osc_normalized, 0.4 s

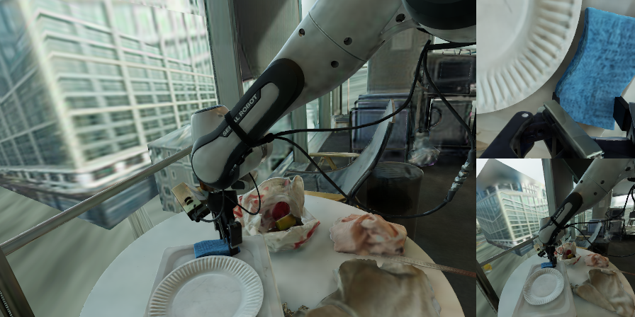R 687 158 165, 0 0 -100, 99 -16 0, 52. Camera 157 435 602, 80 -51 -33, -57 -81 -12

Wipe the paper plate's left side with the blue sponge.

[0.020, -0.017, 0.124, 0.000, 0.000, 0.000, 0.73]
